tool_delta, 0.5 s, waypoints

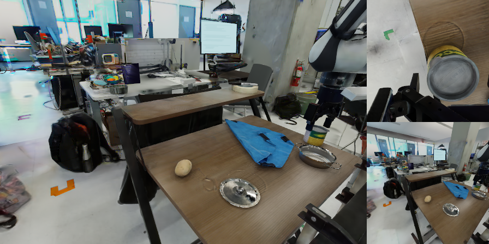R 508 300 621, -1 100 -1, -94 -1 -34, 85. Camera 355, 1 42 91, 100 -3 0

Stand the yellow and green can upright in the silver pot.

R499499513501499499500
